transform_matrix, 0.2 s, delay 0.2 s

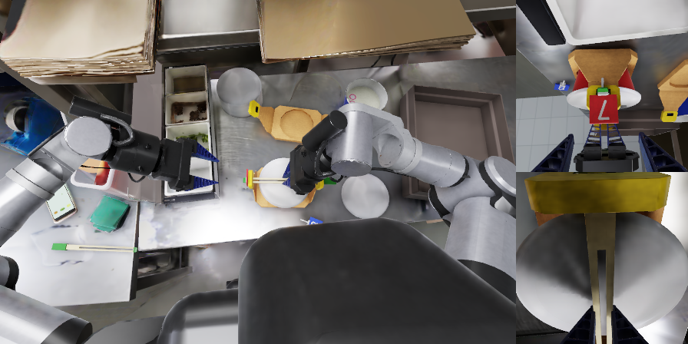R 316 -64 145, 3 26 -97, -99 12 0, 15. L 340 122 214, -8 -69 -72, 99 -12 0, 56. Camera 136 33 819, 30 -3 -95, -11 -99 0
right matrix: -0.117 -0.993 0.029 0.316 -0.958 0.120 0.260 -0.064 -0.262 0.002 -0.965 0.145; gripper: 0.015
left matrix: 0.084 0.993 -0.078 0.340 0.713 -0.115 -0.692 0.122 -0.696 0.003 -0.718 0.214; gripper: 0.056

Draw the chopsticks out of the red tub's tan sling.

right matrix: -0.111 -0.993 0.031 0.315 -0.958 0.115 0.263 -0.065 -0.265 0.000 -0.964 0.135; gripper: 0.000
left matrix: 0.084 0.993 -0.078 0.341 0.713 -0.114 -0.692 0.122 -0.696 0.002 -0.718 0.214
